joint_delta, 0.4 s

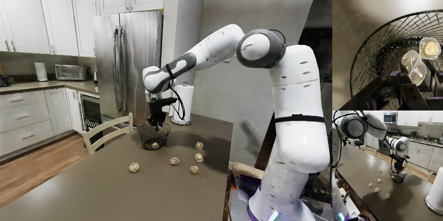R joints -11 20 3 -104 -3 111 10, 570 -89 107, -22 0 -97, 28 96 -6, 26. Camera 224 558 483, 40 -85 -33, -89 -45 7

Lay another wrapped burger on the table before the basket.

R496371497386506486492500
